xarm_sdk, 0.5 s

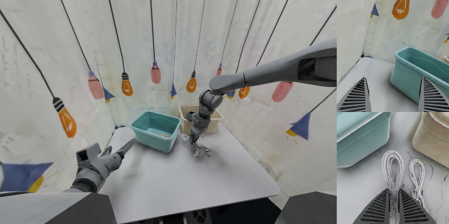R 310 -139 69, 8 8 -99, 56 -83 -2, 21. L 213 265 172, 93 2 -37, 14 -94 30, 119. Base. Camera -120 26 591, 84 -1 -54, 0 -100 1
right.set_servo_cartesian([309.9, -139.2, 69.0, -178.6, -6.2, 34.0])
right.set_gripper_position(150)
left.set_servo_cartesian([213.4, 264.7, 172.4, 141.3, -61.6, 43.4])
left.set_gripper_position(843)
base.move(0.0, 0.0, 0.0)

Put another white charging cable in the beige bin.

right.set_servo_cartesian([311.5, -156.4, 153.4, -180.8, -8.1, 43.8])
right.set_gripper_position(0)
left.set_servo_cartesian([213.2, 264.7, 172.6, 141.3, -61.6, 43.4])
